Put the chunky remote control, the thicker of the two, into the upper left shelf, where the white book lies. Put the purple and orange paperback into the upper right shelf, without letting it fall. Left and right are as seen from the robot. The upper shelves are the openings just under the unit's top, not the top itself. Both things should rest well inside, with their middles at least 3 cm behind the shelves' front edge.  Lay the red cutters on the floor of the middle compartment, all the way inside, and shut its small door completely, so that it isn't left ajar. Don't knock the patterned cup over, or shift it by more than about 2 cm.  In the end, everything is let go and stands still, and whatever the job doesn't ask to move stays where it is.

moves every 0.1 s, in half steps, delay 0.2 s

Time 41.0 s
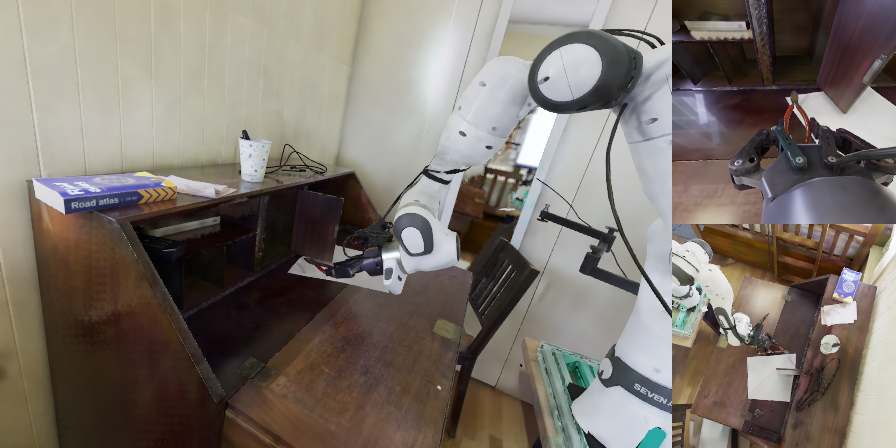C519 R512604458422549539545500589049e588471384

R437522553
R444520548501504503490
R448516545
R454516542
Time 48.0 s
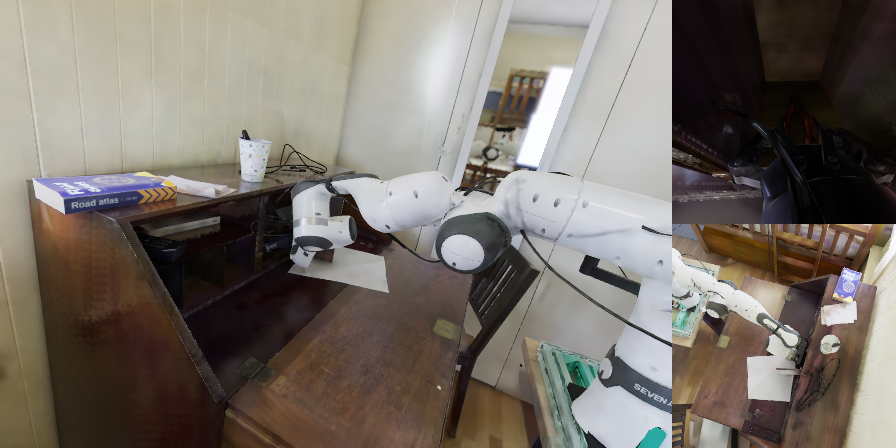C519 R454611492421546541546500589049e574540395

R500504496
R500504496500500500514
R500504496500500500513
R500504496500500500513
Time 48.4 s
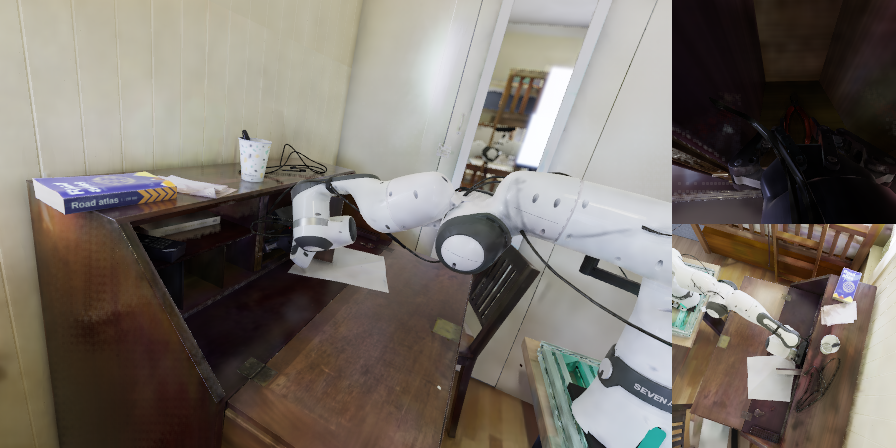C519 R454611492421546541546500589049e574540395

R498502495500500500507
R497496496
R497496496
R497496496
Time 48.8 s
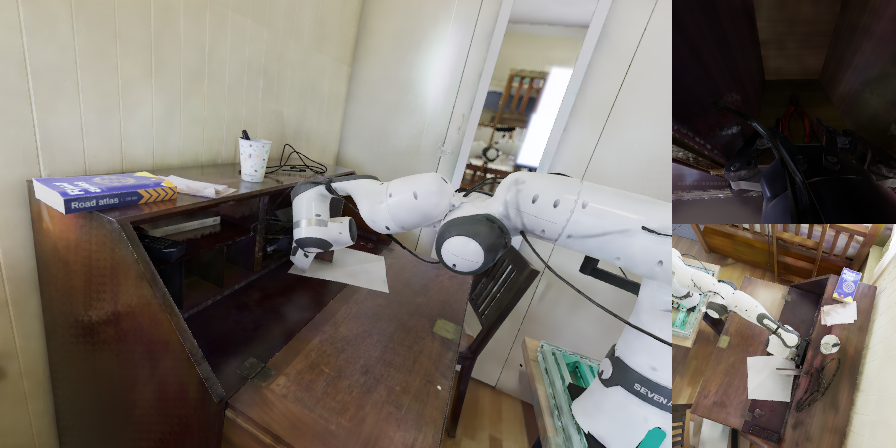C519 R454612492421546541546500589062e574540395

R497496496
R497496496
R497496496
R497496496
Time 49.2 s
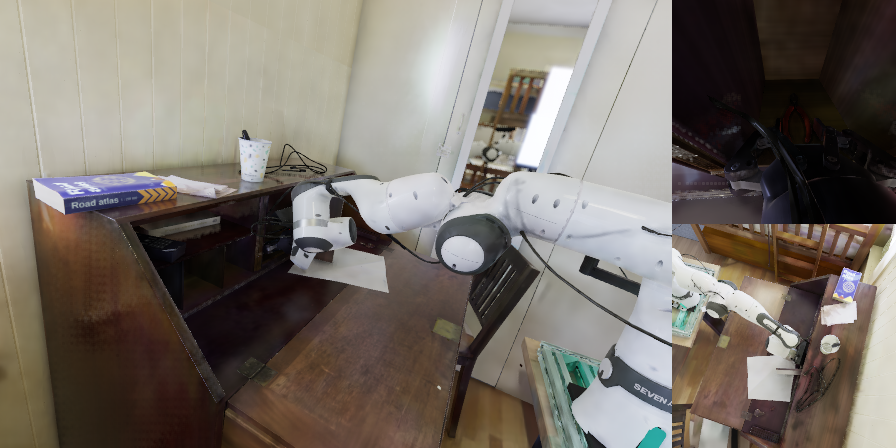C519 R454612492421546541546500589062e574539395

R518480487
R541464476
R567458462e500290513
R588454451e506266505
R609460441
R642504425490500488500
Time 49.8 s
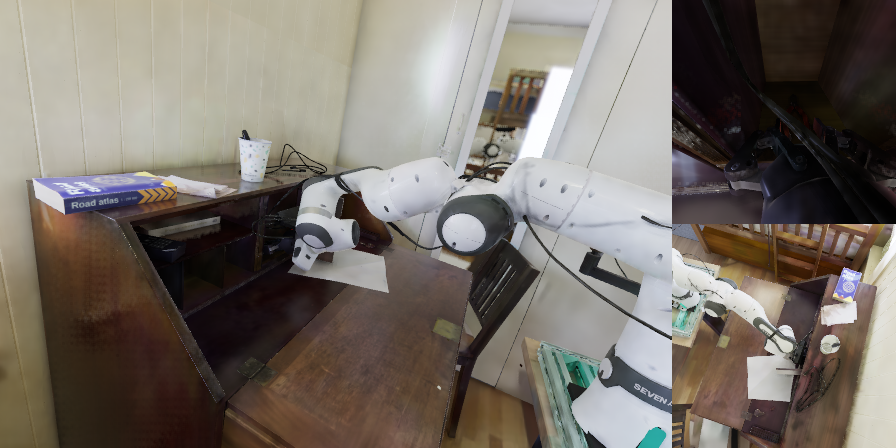C519 R455605491419540543546499589062e574527397

R646562422485502481500
R639598427482502477500
R608588443486500484500
R588526455492500494500
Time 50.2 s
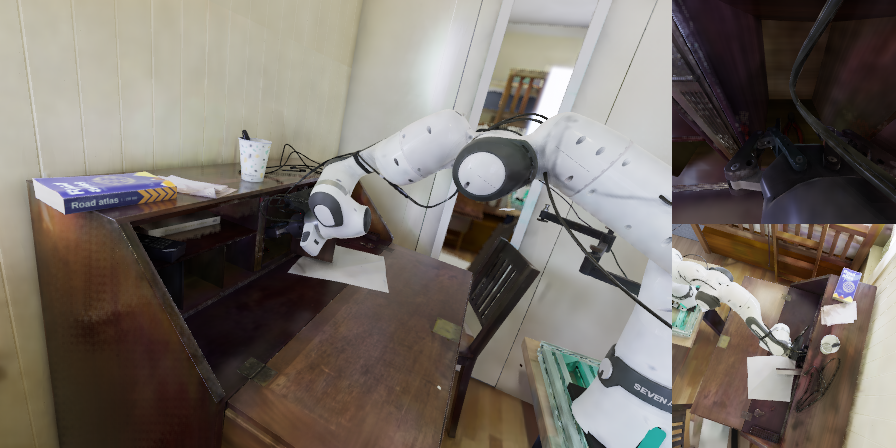C519 R465601486420542542546498589062e575507396

R588478464
R579460473
R591446472499500502485
R600442472500500500485
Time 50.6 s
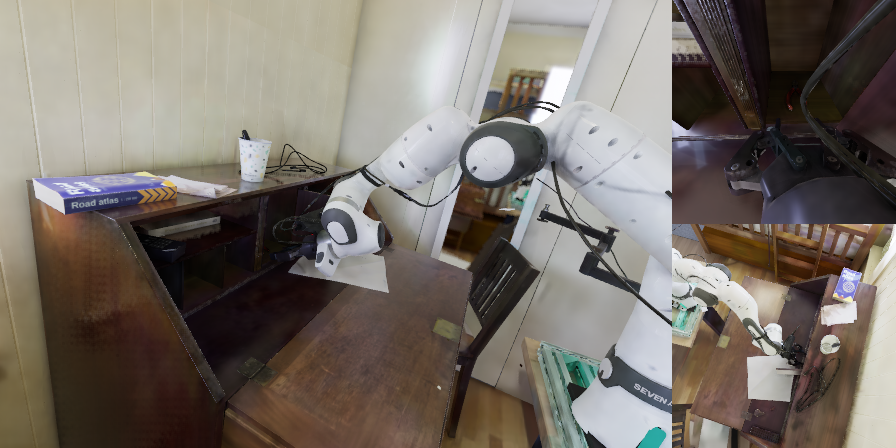C519 R473609480421547540545499589062e576501395

R612440470498498499488
R599448479
R600442477498498499481
R601438478498496499481
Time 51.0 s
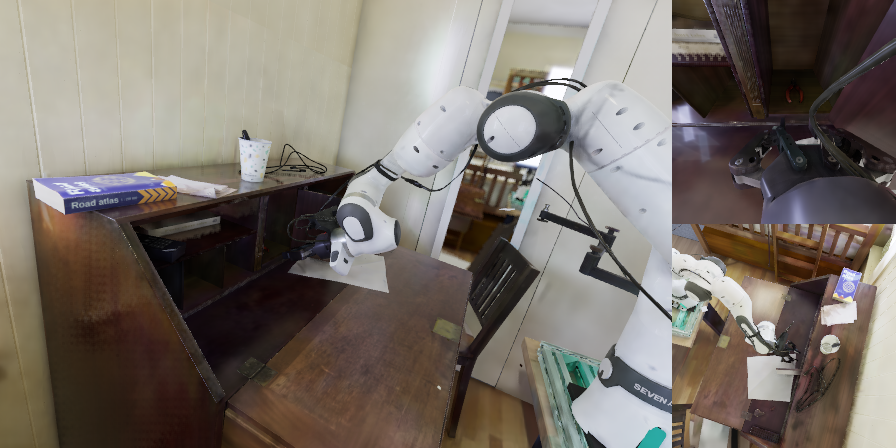C519 R484604475421548539544500590047e580489393

R608434474497494496485
R593440480498494499494
R595436481496494498481
R597434482496494498480
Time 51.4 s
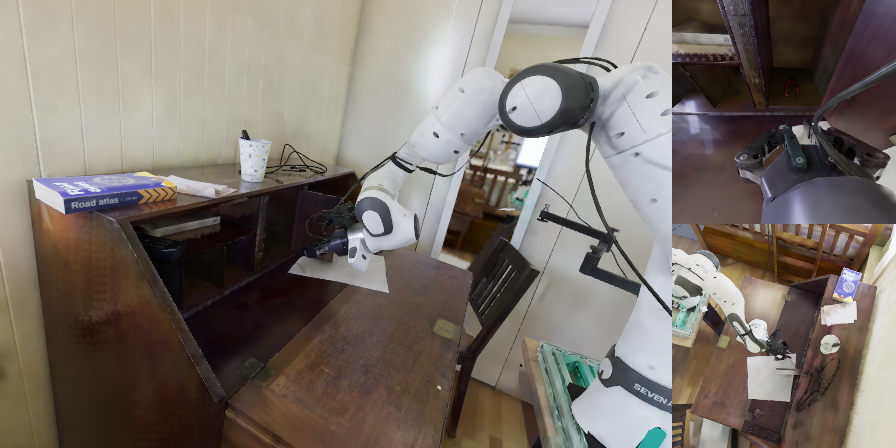C519 R494599472422550537542499591028e586479391

R606432482495494497483
R589440485496496500493
R584444512495494502492
R581450535494490504492
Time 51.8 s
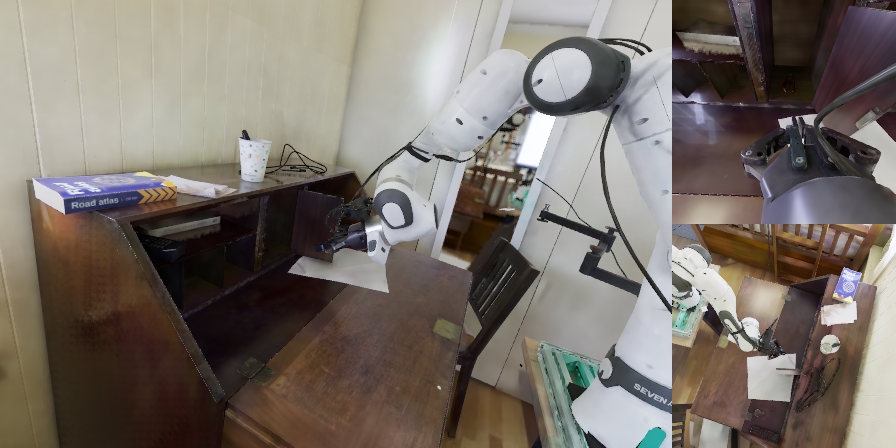C519 R505593470422553534539497592008e592471390

R585454557494486504494
R579462579494486504500
R570470588494488504500
R556476592495488502500
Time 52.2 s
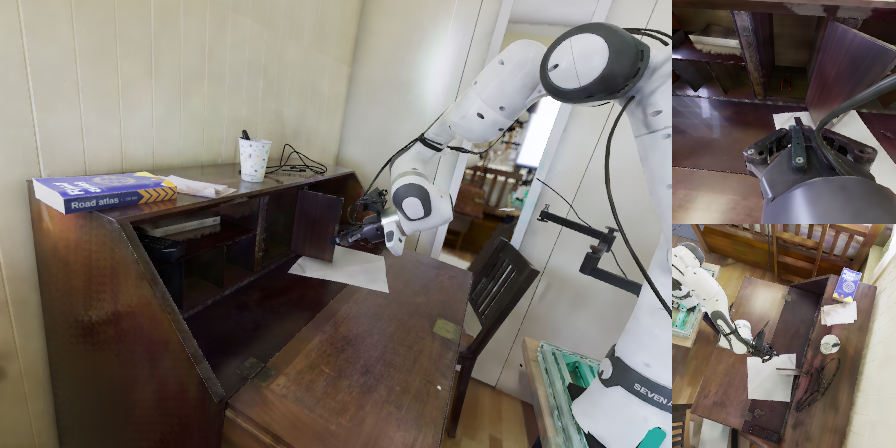C519 R514588476420553528532497595000e598467392

R537482573495492502500
R531490579495490502500
R530498585495490502500
R535500599496488500500
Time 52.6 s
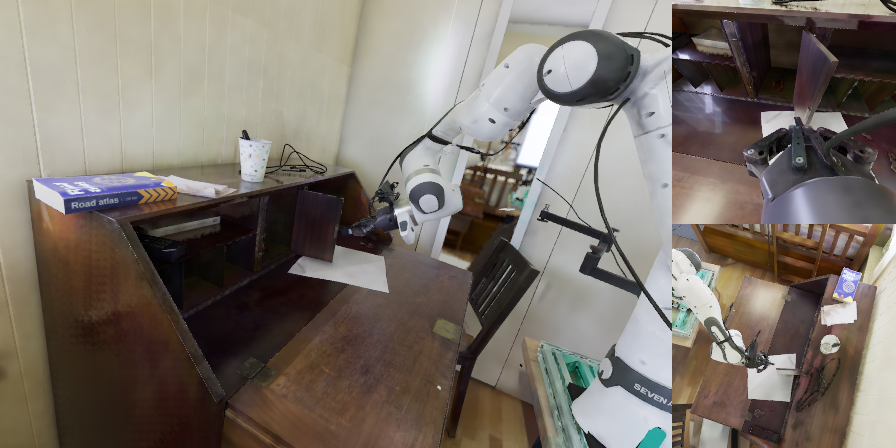C519 R520585485419553523526498596000e602467396

R532502586496492500500
R529502592496490500500
R523500595496486500500
R521498603496484500500
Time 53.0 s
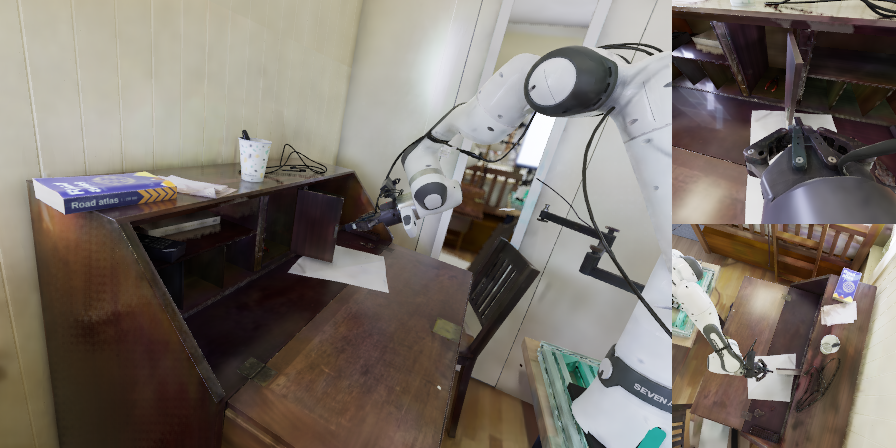C519 R523584496417553518520498598000e602471401

R491500588496484500500
R459504567494486499500
R447508542494488499500
R432510519495490497500
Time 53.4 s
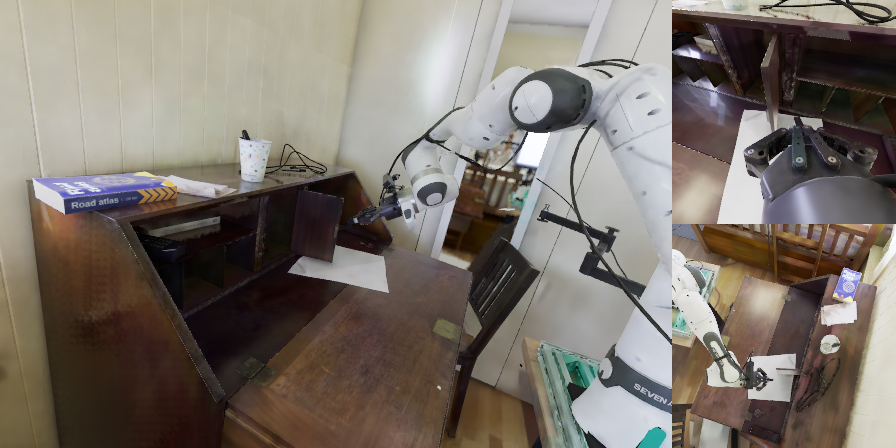C519 R523583507415552512512498599000e602478407

R425508502495490497500
R440506498495492497500
R461504475495496497500
R483502455
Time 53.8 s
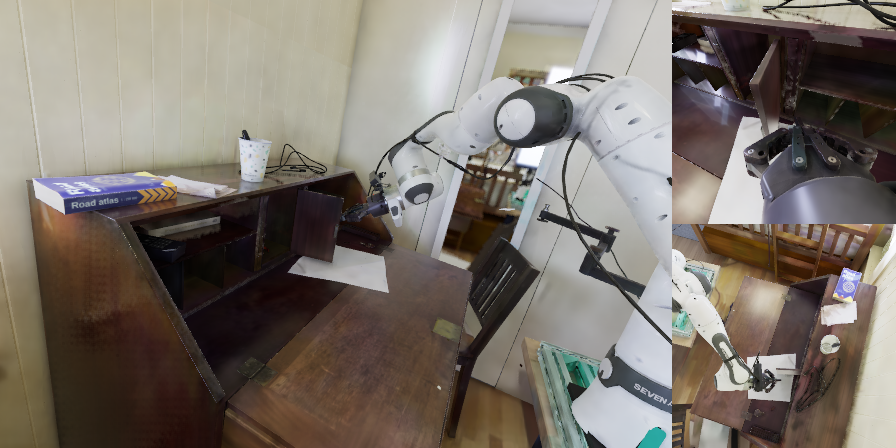C519 R512584507415552506506498600000e598484409

R498502447
R502498431496504498500
R501490420498508499500
R504484421500508500500
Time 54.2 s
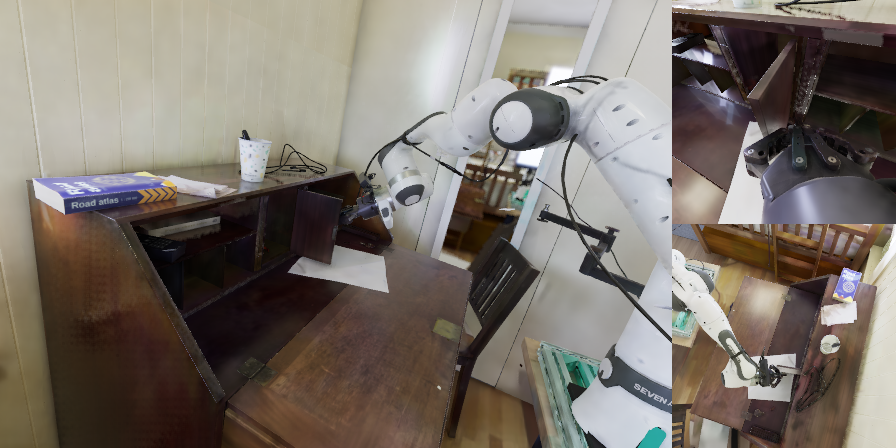C519 R505586501415552502502500600000e595485407

R497480418499512502500
R490480418500516504500
R490480427500518504500
R479484431500518504500
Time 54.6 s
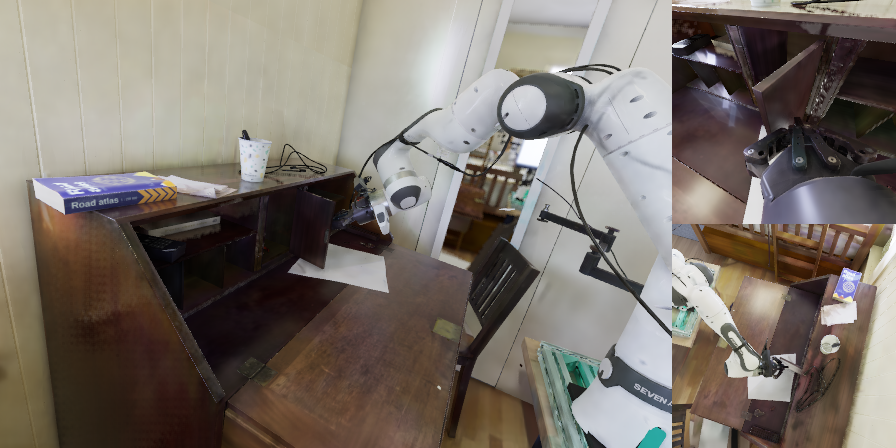C519 R500586489414552504505500600000e594480403

R469484437499518502500e505464469
R470484449499518502500
R458484458500518504500
R451484468500518504500
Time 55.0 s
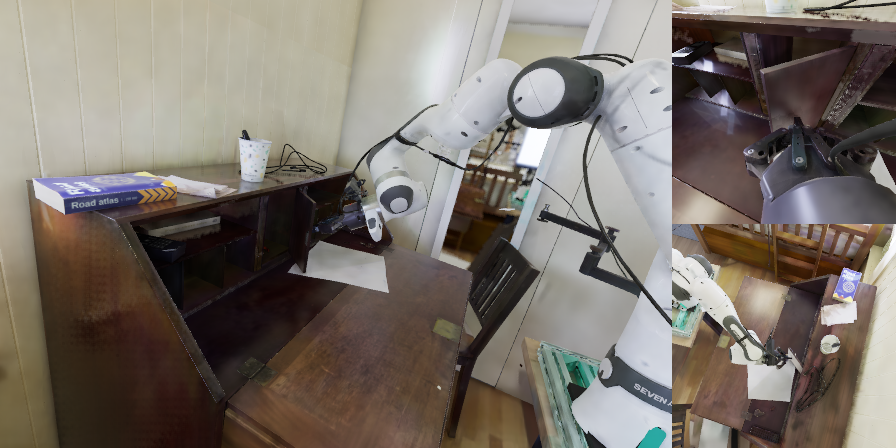C519 R491586477414549511513500599000e592477397

R460486482500516504500
R455486495501516503500
R451488508503516504500
R447492520503518504500
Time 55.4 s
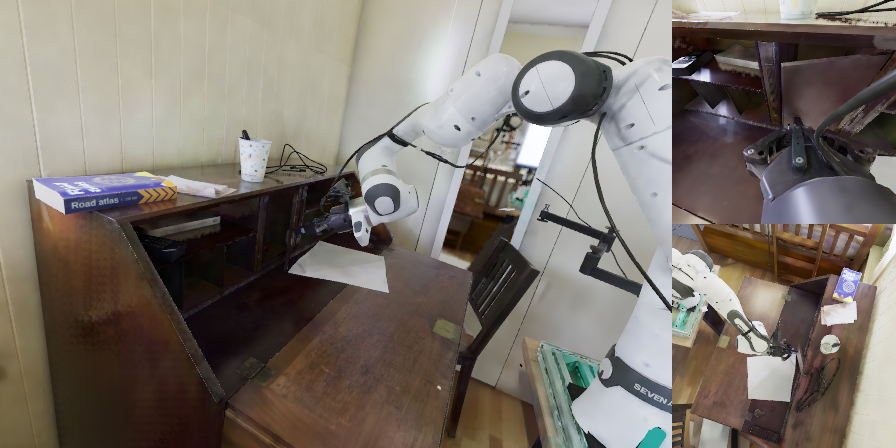C519 R483585470413547515518501598000e590476394

R446498526503516504500
R463502528502512501500
R467504533502512501500
R472502537502510501500
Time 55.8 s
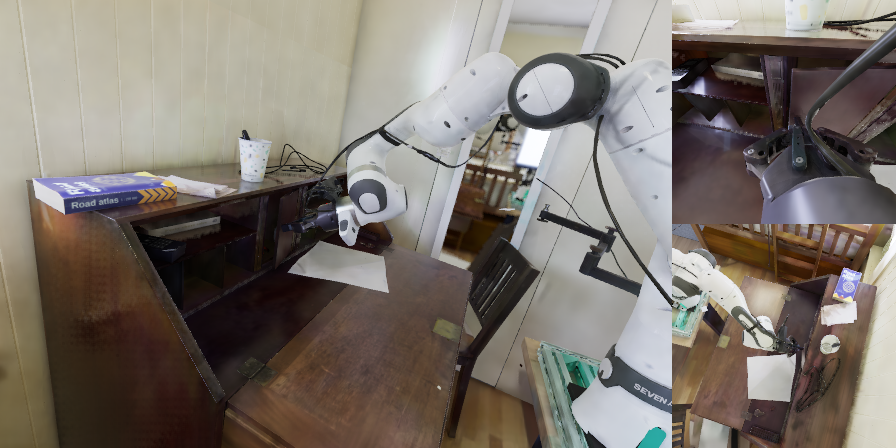C519 R474584468413545521524500597000e586479392

R476500537502510501500
R479500536502508501500
R482500536500508500500
R484500535500508500500
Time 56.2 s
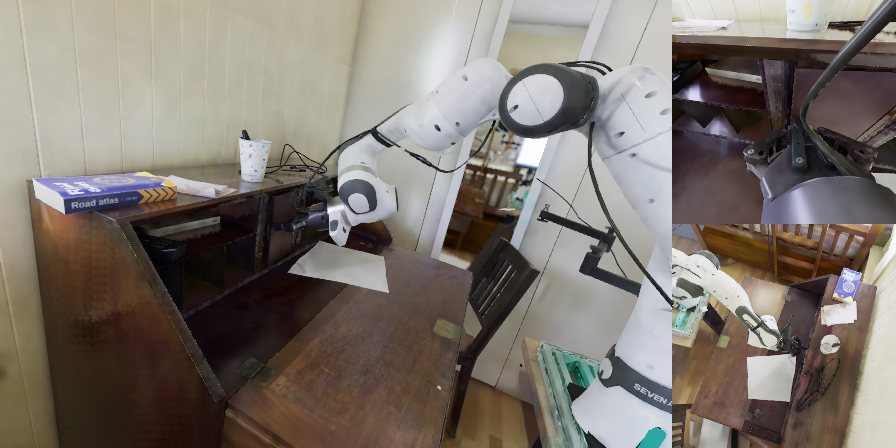C519 R469584470413545523525499597000e583483392

R490500533497508501500
R491498531497508501500
R488496532497506501500
R483494534497506501500
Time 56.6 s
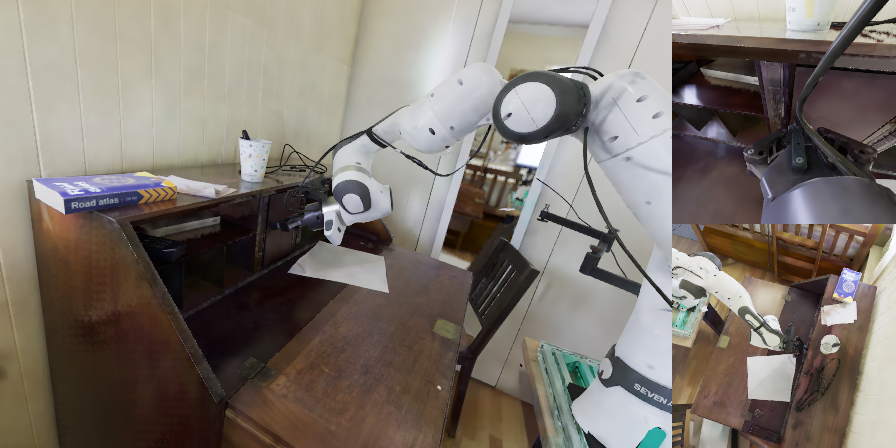C519 R467585471414545524526499597000e582485393

R481492533496506503500
R481492533
R481490533
R481490533
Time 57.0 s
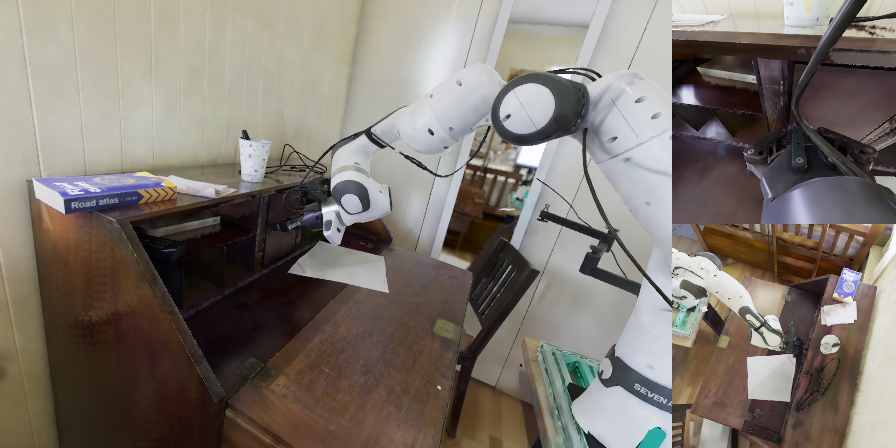C519 R467585471415546525527499596000e582485393

R482488531
R480488530
R480488530
R480488530
R480488530
R504480513500500504500
R528472499500496504500
R552466482500494504500
R558464478500494504500
R573444450501490503500
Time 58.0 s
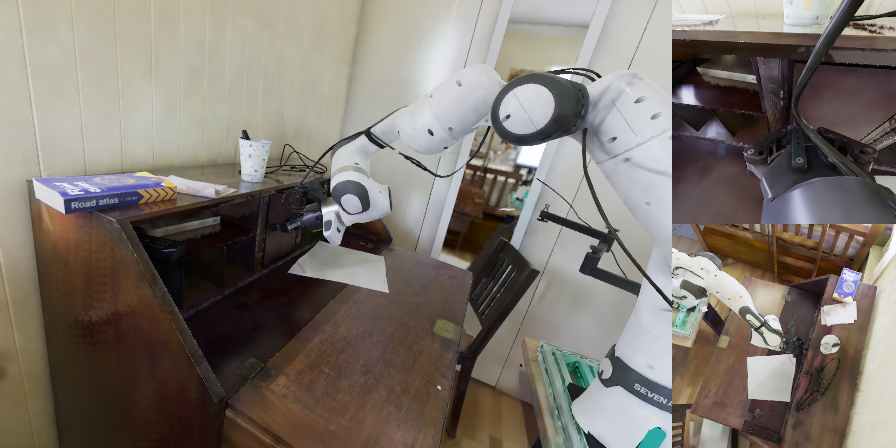C519 R467585470414545524526499596000e583484392

R580422422499486502500
R555398398499482502500
R530382380497480501500
R506372375498478499500
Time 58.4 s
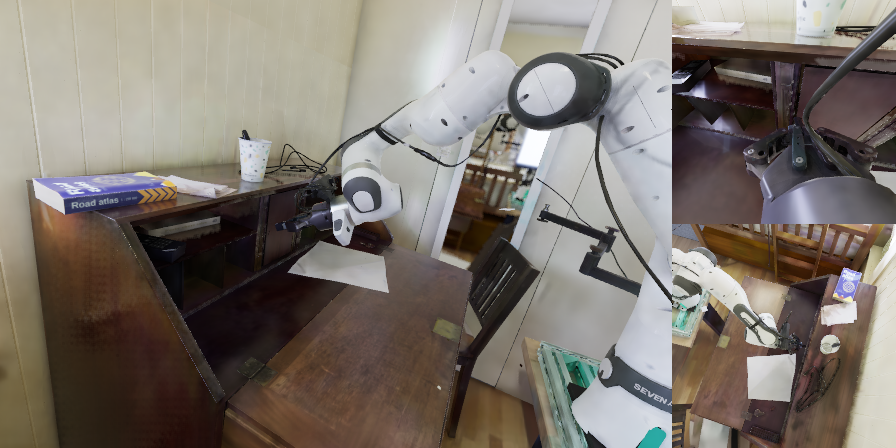C519 R473579462413545519521499598000e587475389

R492376375496478498500
R487382381496482495500
R486388387496484494500
R481392393496484494500
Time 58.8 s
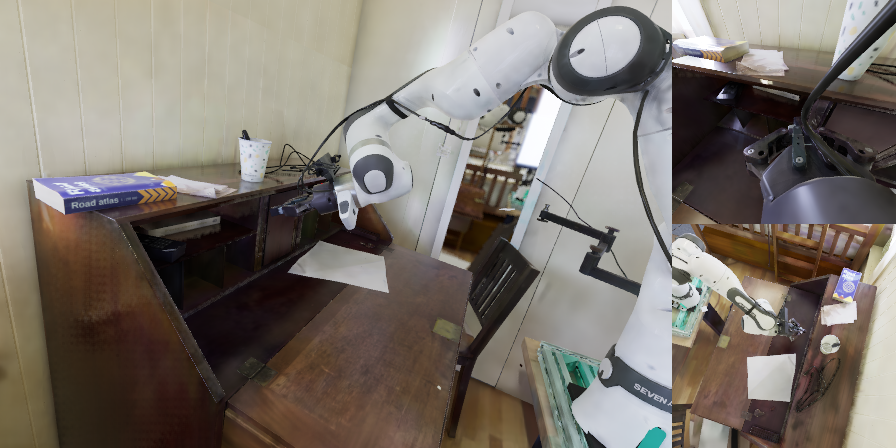C519 R468562443410544508508499600000e594464381

R474396397496484494500
R467414420496486494500
R461432440496488494500
R454448458496492494500
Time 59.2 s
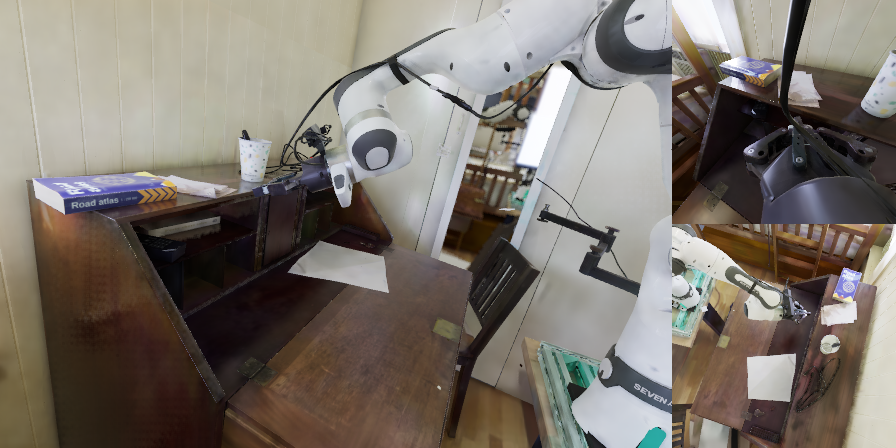C519 R461548427411545500499499600000e597459375

R464464483497496496500
R451474495497498496500
R436484501497496496500
R418488503498496495500
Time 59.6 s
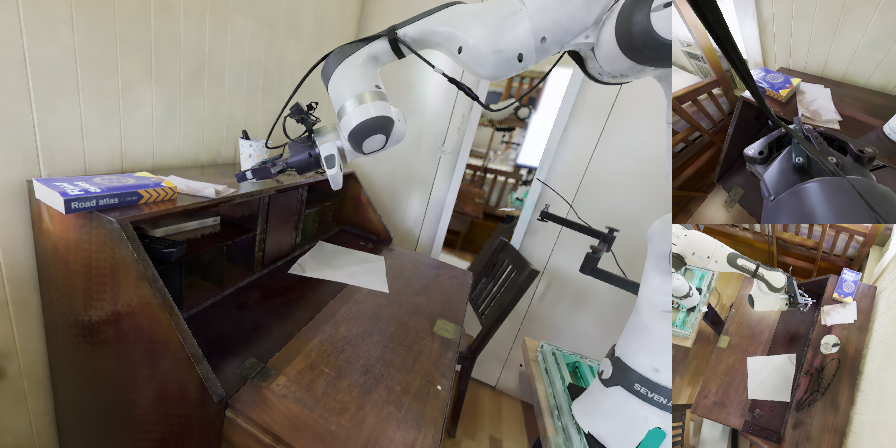C519 R454540417412546492491499600000e597458372

R427494505
R419496508497498496500
R416498511499498497500
R406494512499496497500
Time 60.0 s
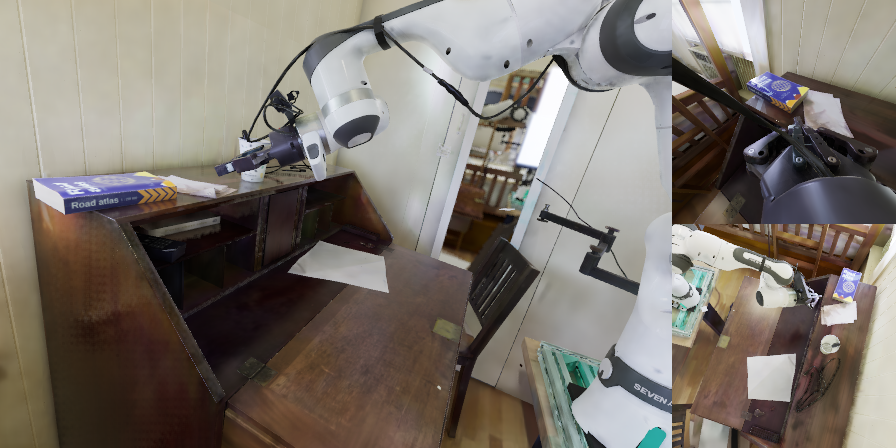C519 R445537412413547488486499599000e592462372

R420496515
R415500517498498499500
R409504519498498499500
R407504520496498498500
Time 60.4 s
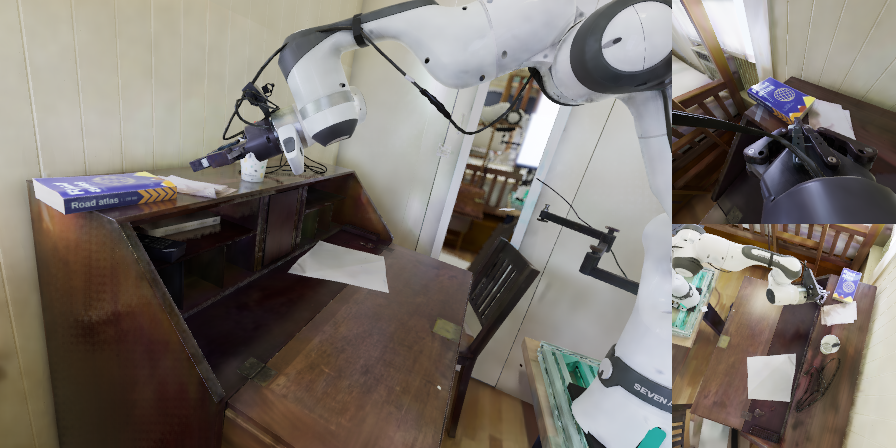C519 R433536410414548485482499598000e585468373

R402508519496498498500
R406512521498498499500
R412514522
R434512524
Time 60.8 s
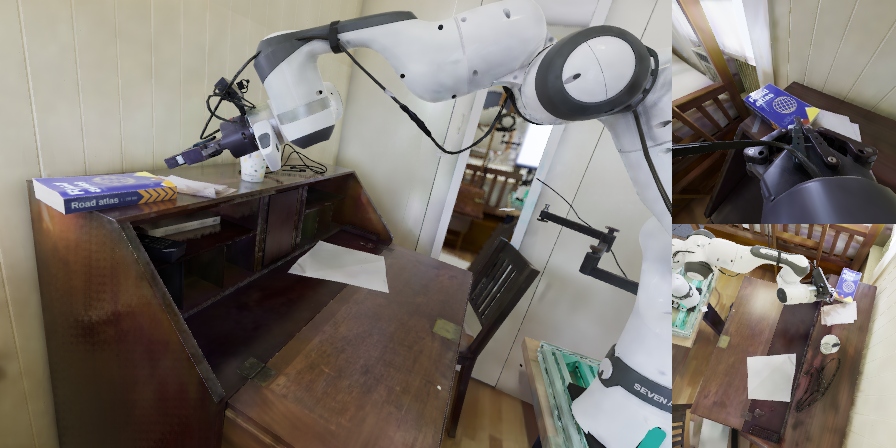C519 R421537409414549482480499598000e578478373

R447516524498500499500
R459518524
R466518523
R473518522
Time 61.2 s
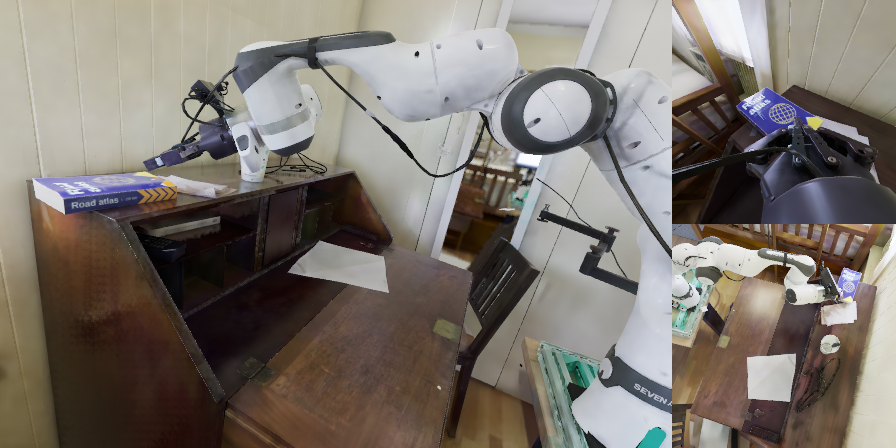C519 R412540408415548481478500598000e571490374

R481512519
R488512519
R493512519
R497516519
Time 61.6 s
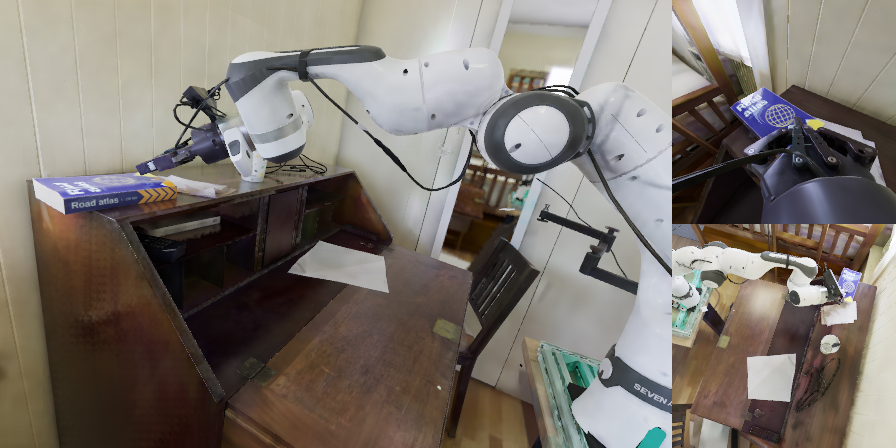C519 R409543409414548481478500598000e568496374

R499518520
R502518519
R502514519
R502514519
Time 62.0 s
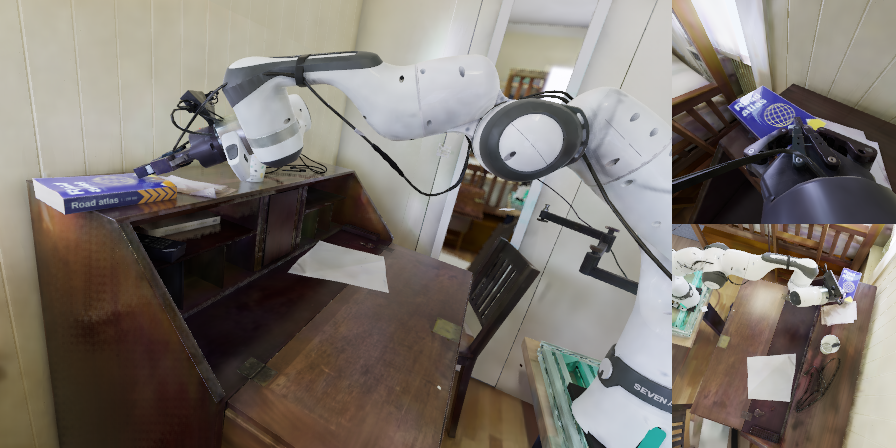C519 R408544409414548481478500598000e568498374

R502514517
R504514518
R504514518
R504514518
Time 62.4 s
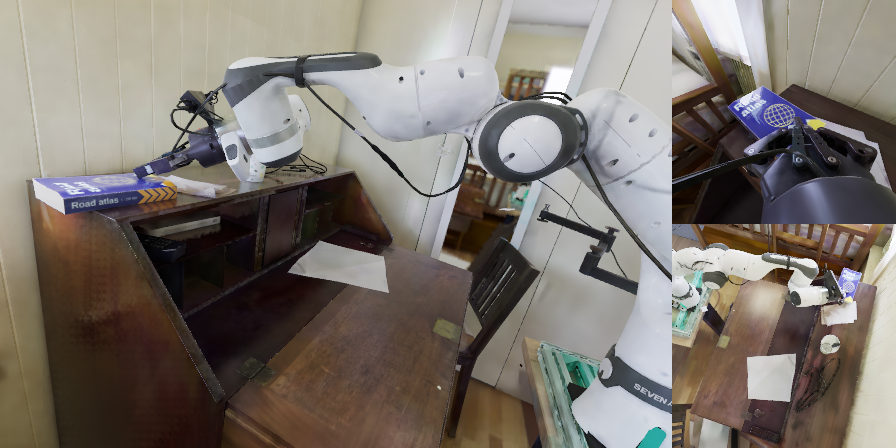C519 R408544409414547481478499598000e568498374

R504514518
R504514518
R505514516
R506514514
R504514513
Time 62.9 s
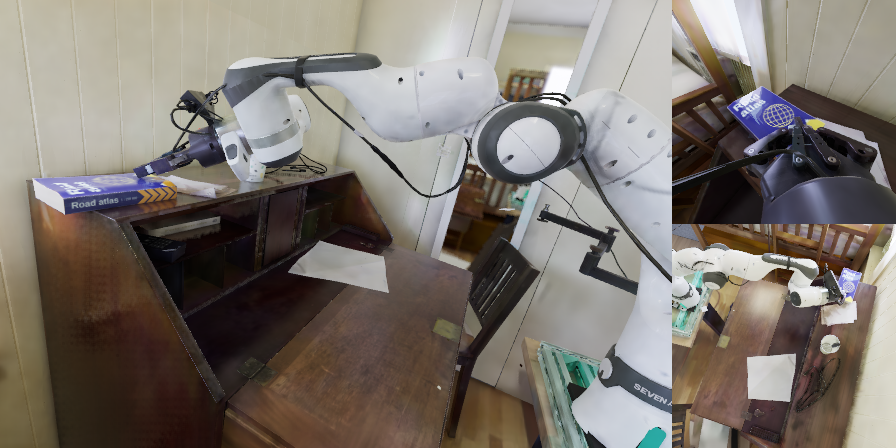C519 R408544409414547481478500598000e567498374

R505514512
R505514512
R511518505
R516524499501504498500
R529524492501508498500
R541524485501512498500
R554524478502516496500
R565524470501516494500
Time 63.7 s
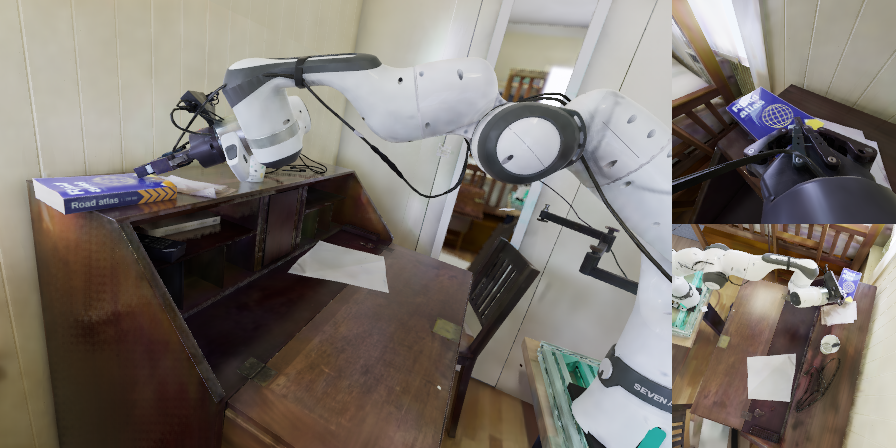C519 R408544410413546483481500598000e568497374

R572524465502514492500
R578524462503512490500
R579524460501512489500
R576524462500510491500
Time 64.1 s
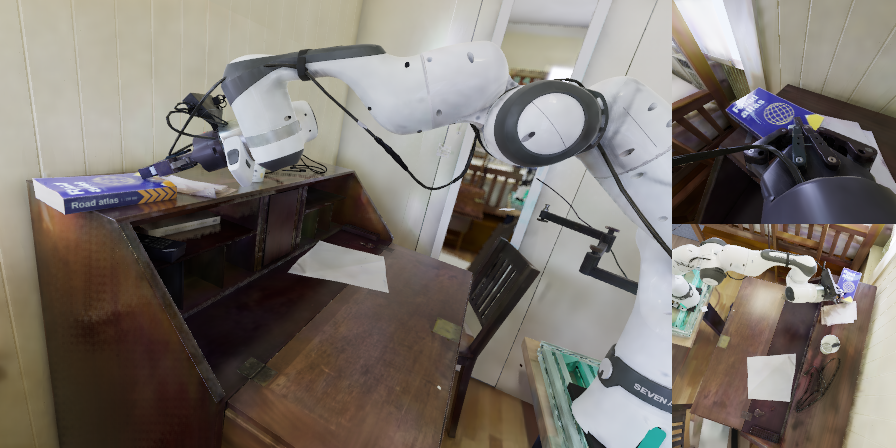C519 R412544408411545491490500599000e570491371

R570524464500508491500
R560524470502504492500
R557524473502504492500
R554522474502504492500
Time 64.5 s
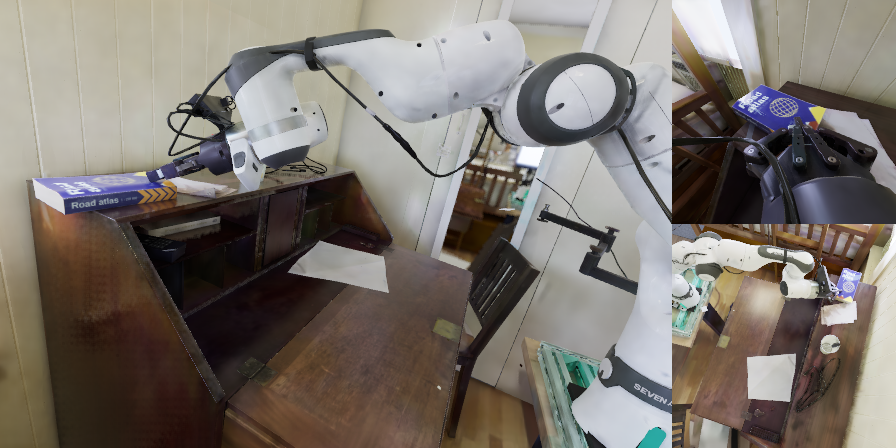C519 R416544405411545496495500600000e572484370

R553522476500504491500
R554522474500504491500
R551522475500504491500
R548522477502502492500
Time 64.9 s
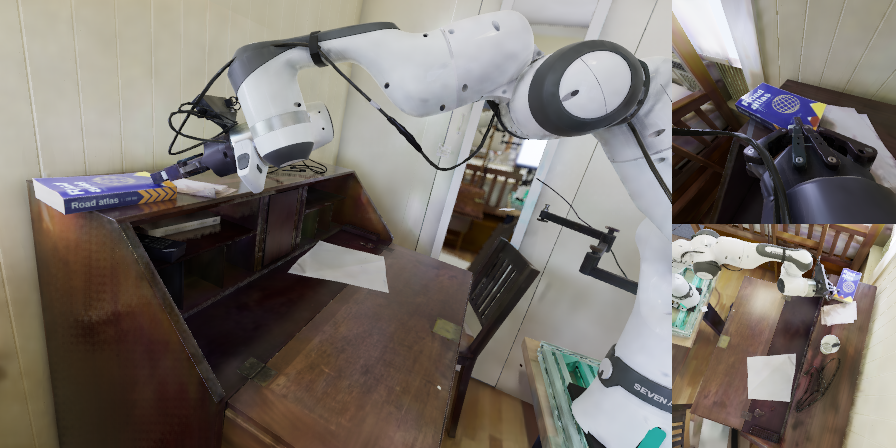C519 R419544404411546498498500600000e574482369

R542522479501502494500
R539522482501500494500
R536522483501500494500
R533522483502500492500
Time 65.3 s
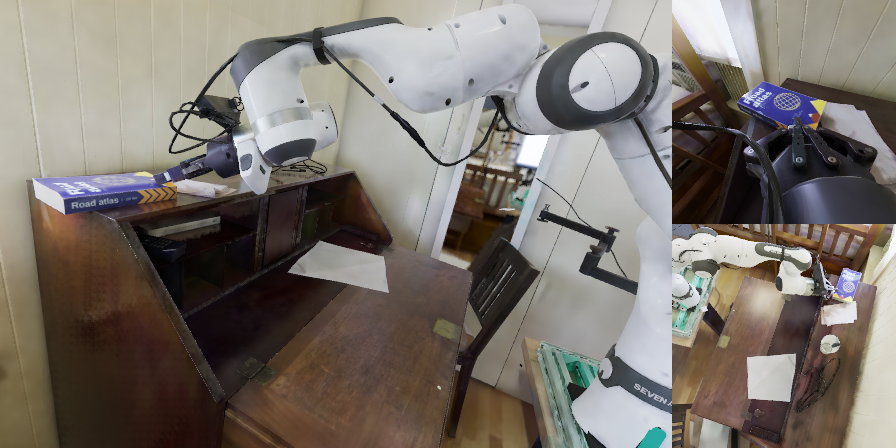C519 R421544403411546499499500600000e575480368

R533522483502500492500
R533522483501500494500
R533522483501498494500
R518484478502498492500
R504444475502496492500
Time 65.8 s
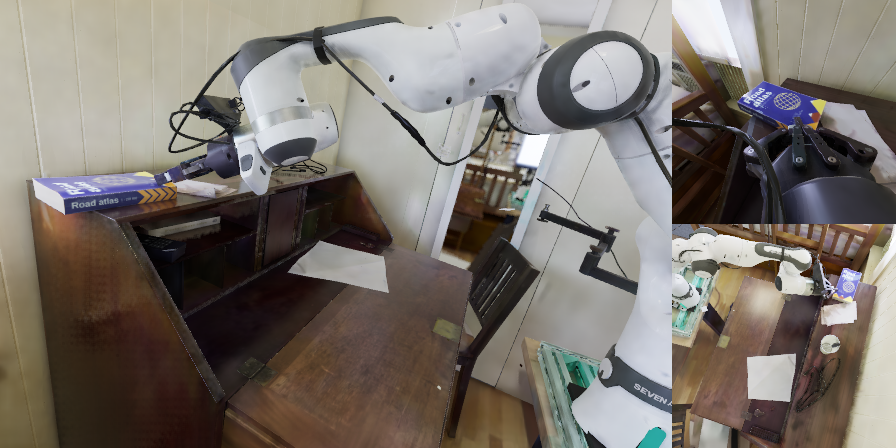C519 R421544403411546500500500600000e575480368

R485446450502494492500
R471452429503492495500
R461468415504490497500
R452480414504488497500
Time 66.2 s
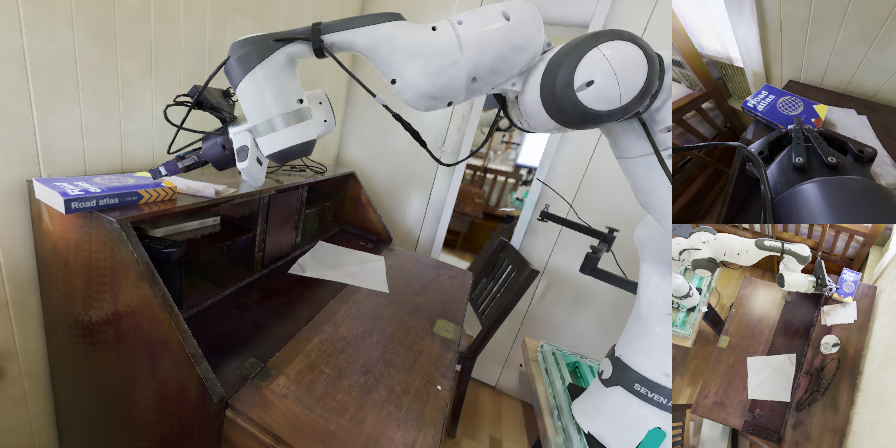C519 R418540399413549498497498600000e574480365

R443488419505488498500
R437492425505488498500
R435494426507488499500
R430492426506490501500
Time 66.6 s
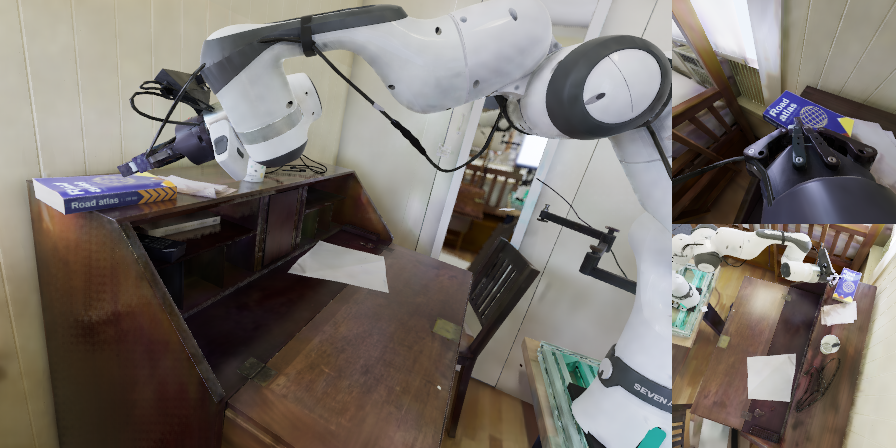C519 R413539387414550494491497600000e572482360

R428490425506490501500
R429492428505490503500
R432494436505490503500
R440496447505492503500
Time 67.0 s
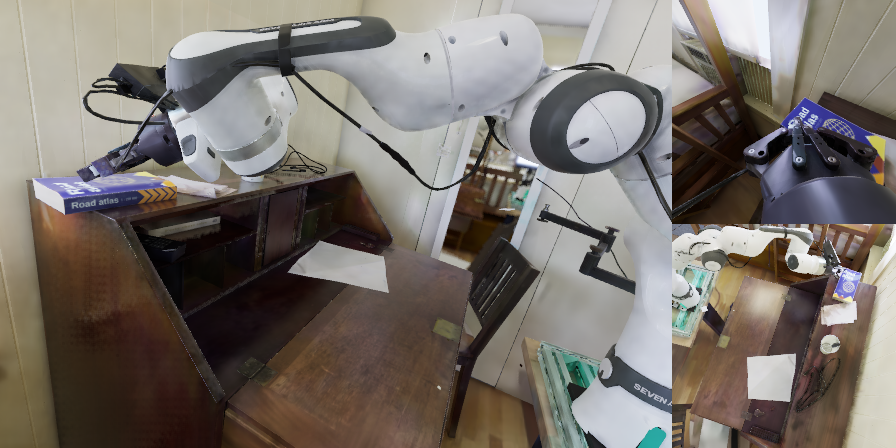C519 R403540374415552490484493599000e567493355

R449494463503494504500
R461502480503496504500
R471506492
R478508500
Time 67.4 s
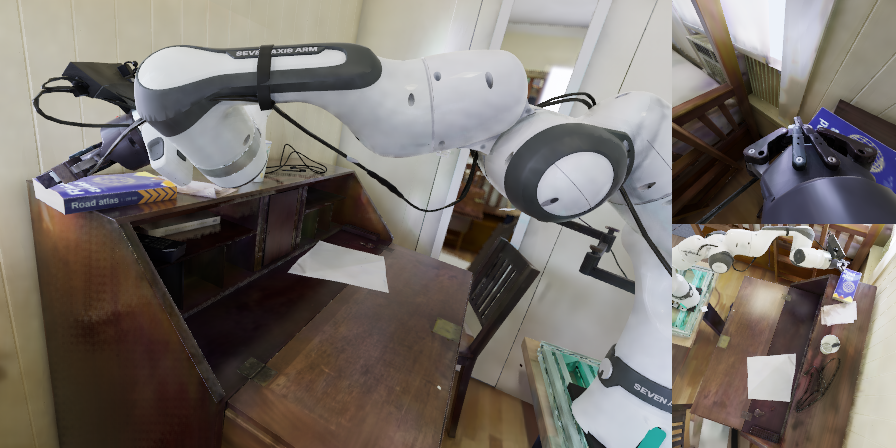C519 R397542367416553488481492598000e563503353

R485502503
R487498507
R489496508
R491496509
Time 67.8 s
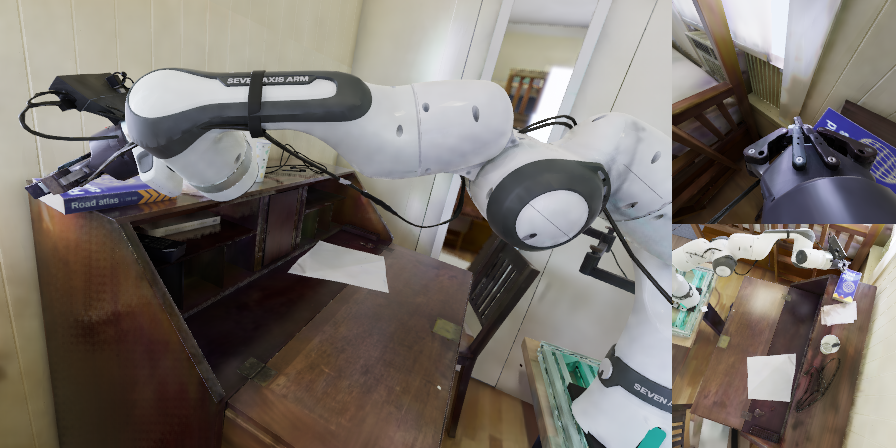C519 R394546366416553488480490597000e561511353

R491498509
R491498509
R494494508
R494488508
